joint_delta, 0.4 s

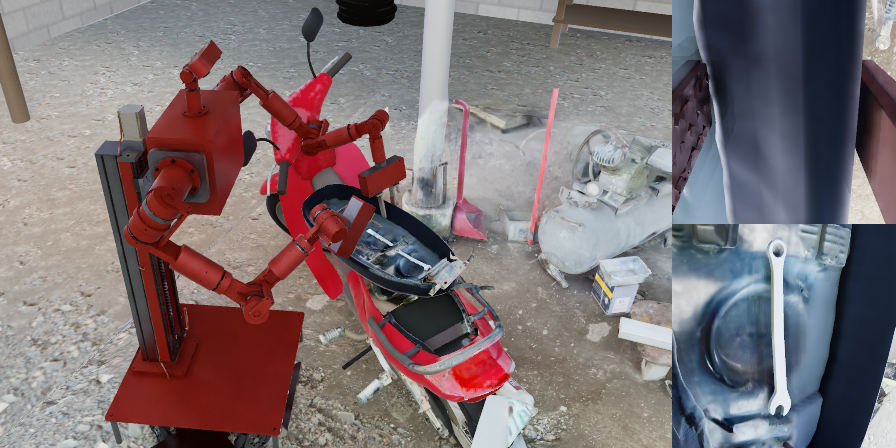R joints 141 -94 -113 -80 39 82 -106, 482 5 824, 42 63 -66, 42 51 75, 75. L joints -131 -80 -76 81 -20 -107 32, 526 285 736, 21 -7 -98, 71 70 10, 40. Camera 548 -1556 1937, -9 82 -56, 99 11 0

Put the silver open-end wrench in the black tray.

R501492490548488456486460 L500500500500500500500460
